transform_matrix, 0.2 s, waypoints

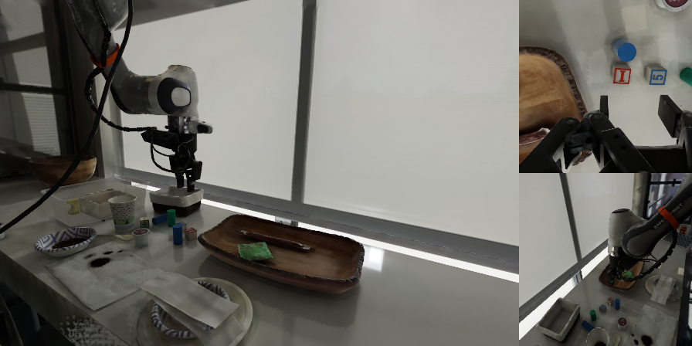R 550 111 188, 5 5 -100, 18 98 5, 52. Camera 1 -468 407, 85 49 -21, 50 -86 3
matrix: -0.982 0.185 0.045 0.550 0.187 0.981 0.046 0.111 -0.036 0.054 -0.998 0.188; gripper: 0.052

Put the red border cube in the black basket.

matrix: -0.981 0.182 0.063 0.571 0.185 0.982 0.046 0.116 -0.054 0.057 -0.997 0.153
